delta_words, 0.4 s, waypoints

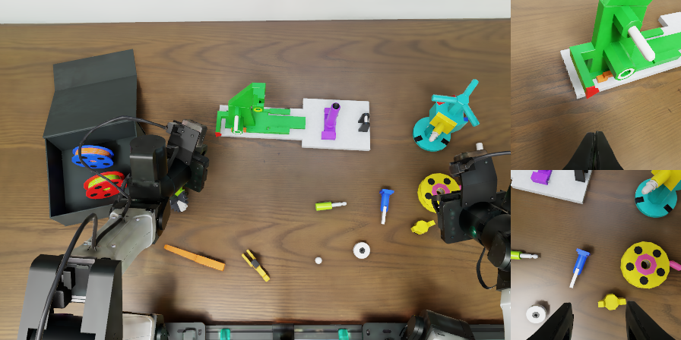R 310 704 192, -11 82 56, 98 0 19, 33. L -121 818 330, 41 58 70, 89 -10 -44, 0. Camera 915, -2 94 33, 100 2 0

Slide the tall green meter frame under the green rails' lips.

R right 0 tipaway 0 open 1 L left 20 up 12 away 53 tipaway 1 cw 9 tipright 7
